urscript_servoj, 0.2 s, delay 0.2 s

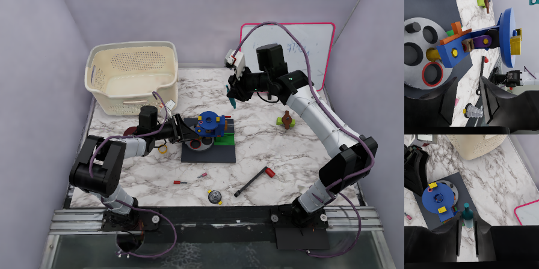R joints 27 93 94 -39 -27 -28, 373 -54 282, 42 72 -56, 89 -44 11, 18. L joints -17 92 34 29 49 -46, 296 77 111, 35 -88 -33, -23 -42 88, 38. Camera -168 55 940, 49 -1 -87, -1 -100 1
servoj([0.4662, 1.6294, 1.6387, -0.6744, -0.4708, -0.4958]) # right
rq_move(206) # right
servoj([-0.2919, 1.6030, 0.5948, 0.5108, 0.8511, -0.8017]) # left
rq_move(150) # left

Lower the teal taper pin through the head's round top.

servoj([0.5051, 1.5825, 1.5380, -0.4329, -0.6004, -0.3796]) # right
rq_move(255) # right
servoj([-0.3585, 1.6033, 0.5642, 0.4892, 0.8246, -0.9352]) # left
